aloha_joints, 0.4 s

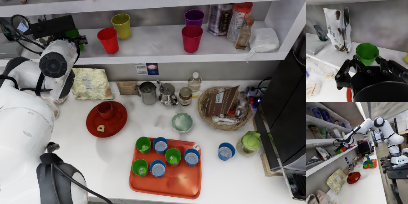R joints 25 16 -4 -99 38 181 144, 787 236 545, 86 30 -41, 33 -94 -1, 67. Camera 138 -199 1029, 56 12 -82, 7 -99 -11
[0.430, 0.286, -0.072, -1.731, 0.670, 3.165, 2.507, 0.76]

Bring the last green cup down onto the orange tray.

[0.474, 0.241, -0.121, -1.766, 0.664, 3.151, 2.515, 0.31]
